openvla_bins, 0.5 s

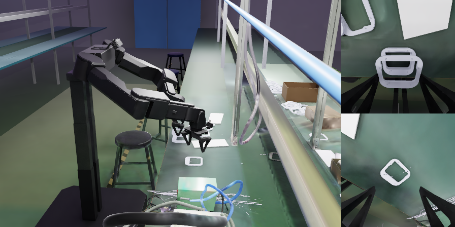R 122 160 1675, 0 94 34, 63 26 -73, 99. L 46 95 1931, -1 93 37, -11 37 -92, 87. Camera 809, 0 -94 -34

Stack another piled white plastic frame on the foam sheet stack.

128 128 128 128 128 128 255 128 136 131 128 128 129 204
